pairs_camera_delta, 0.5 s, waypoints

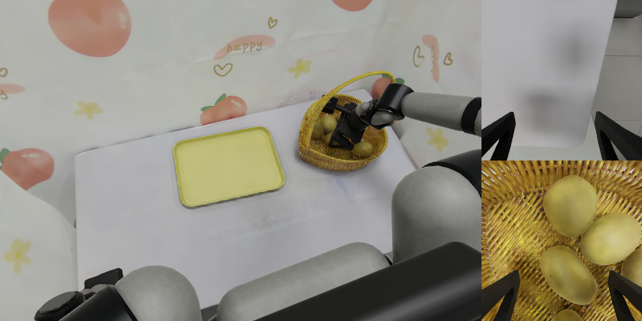R 279 -76 902, -26 29 92, 44 -81 38, 79. L -267 316 685, 0 47 88, 34 83 -45, 70. Camera 822, 0 -47 -88

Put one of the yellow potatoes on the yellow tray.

R: position x=-2 y=+10 z=+25 rotation rx=-2.0 ry=+3.9 rz=+6.1 grip=+2 | L: rotation rx=+0.0 ry=+0.0 rz=+0.0
